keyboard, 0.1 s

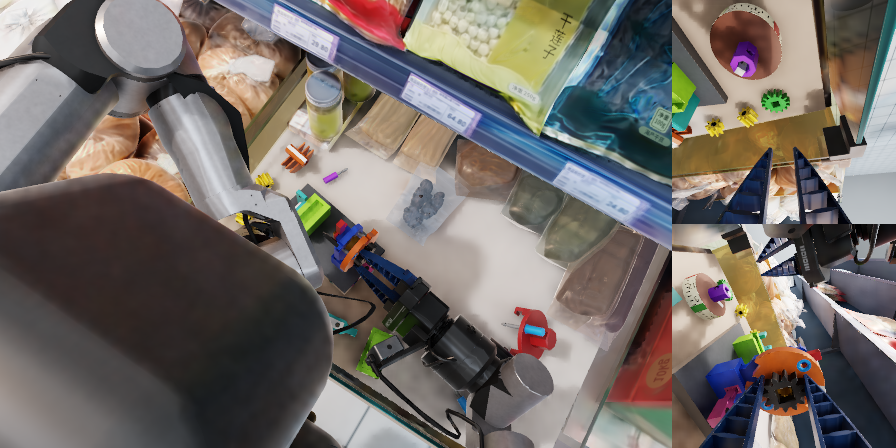R 44 783 210, -73 1 69, 18 -96 21, 38. L -171 780 236, -32 87 38, -76 1 -65, 20. Camera 886, 0 94 33, 100 0 0

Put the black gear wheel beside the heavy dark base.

R> a1 w1 x38 L> x1
